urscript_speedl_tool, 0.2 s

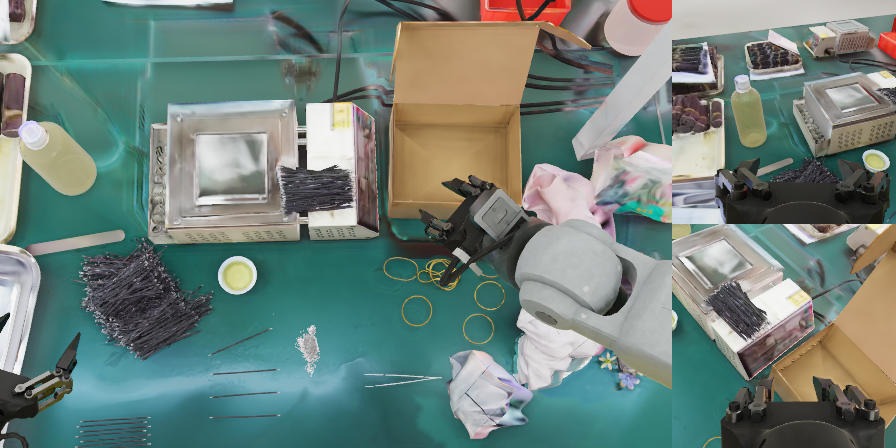R 127 1031 287, -32 83 46, 64 -17 75, 45. L -350 997 119, 22 57 79, 96 1 -27, 89. Camera 1212, 0 97 24, 100 0 0

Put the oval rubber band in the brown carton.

speedl(in_tool([-0.038, -0.050, 0.041, 0.19, -0.15, -0.22]), a=5) # right
rq_move(123) # right
speedl(in_tool([0.000, 0.000, 0.000, 0.00, 0.00, 0.00]), a=5) # left
rq_move(0) # left
